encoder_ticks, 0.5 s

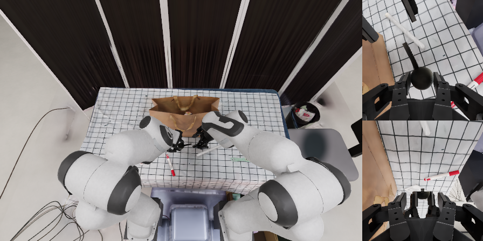R joints 31 -15 -10 -158 58 140 17, 347 -20 194, -4 61 -79, -100 -5 1, 52. L joints -25 -13 3 -163 -58 151 96, 341 65 143, 4 -47 -88, -92 32 -21, 37. Camera -95 27 1182, 50 3 -86, 4 -100 -1
2395,1872,1939,252,2703,3637,2239,52,1765,1903,2079,195,1385,3768,3143,37

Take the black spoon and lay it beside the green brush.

2422,1917,1944,262,2763,3663,2201,52,1765,1903,2079,195,1385,3768,3144,0
